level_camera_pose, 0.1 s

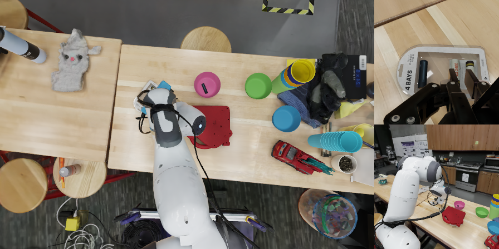R -172 899 182, -58 70 42, 59 0 81, 19. Camera 963, -3 100 6, 100 3 0
R457725296442570542559500581019

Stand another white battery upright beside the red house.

R453731298444571543561500579018
